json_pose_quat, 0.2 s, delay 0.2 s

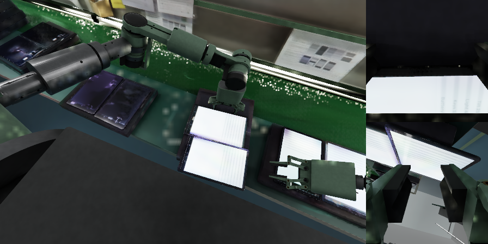R 362 -196 119, -1 84 -54, -93 -22 -31, 27. L 591 26 38, 14 -1 -99, 9 -100 2, 75. Base. Head 23 60. Camera 100 25 710, 46 20 -86, 38 -92 -1
{"right": {"position": [0.362, -0.196, 0.119], "rotation": [0.394, -0.730, 0.487, 0.273], "gripper": 0.027}, "left": {"position": [0.591, 0.026, 0.038], "rotation": [0.009, 0.997, 0.045, 0.069], "gripper": 0.075}, "base": [0.000, 0.000, 0.000], "head": [0.401, 1.046]}

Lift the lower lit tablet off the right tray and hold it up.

{"right": {"position": [0.363, -0.202, 0.117], "rotation": [0.381, -0.649, 0.573, 0.326], "gripper": 0.029}, "left": {"rotation": [0.009, 0.997, 0.046, 0.069]}}
